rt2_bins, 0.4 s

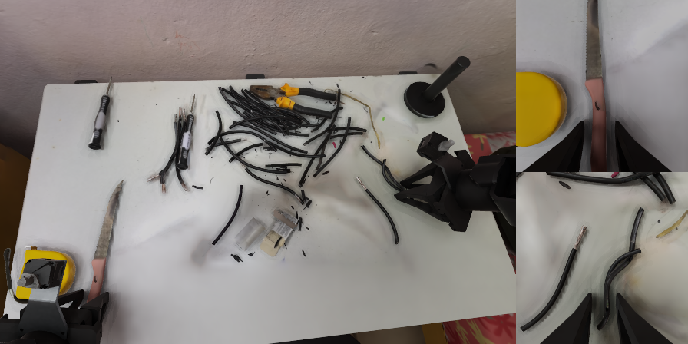R 445 -221 14, 28 39 -88, 79 -62 -2, 24. L 325 260 13, 51 -10 -85, -18 -98 1, 31. Camera 329 79 459, 34 -12 -93, -9 -99 10

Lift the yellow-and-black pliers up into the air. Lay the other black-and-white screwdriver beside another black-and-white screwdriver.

0 168 156 152 129 126 133 176 168 101 158 128 128 127 174
